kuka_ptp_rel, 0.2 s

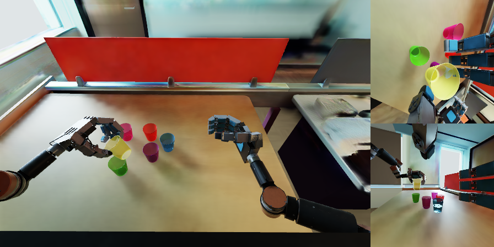R joints 124 -82 13 71 -65 -55 14, 557 -120 242, -6 100 0, -84 -6 55, 88, tips -101 -49 145, -130 -155 145, -103 -173 142, -74 -188 139. L joints -147 -37 7 113 62 -46 30, 516 297 203, -6 -47 -88, 100 1 -8, 48, tips -101 57 140, -114 138 143, -77 139 137, -38 131 119. Torso joints 503. Base. Head 0 45. Camera 129 1 721, 71 0 -71, 0 -100 0

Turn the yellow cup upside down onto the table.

R: GRIP(89.0)
L: PTP_REL {A1 4.77, A2 -6.86, A3 -2.81, A4 -0.66, A5 -3.57, A6 -7.43, A7 -0.62}
L: GRIP(44.6)
SET_base({forward 0.1, left -0.1, turn_left -0.05})
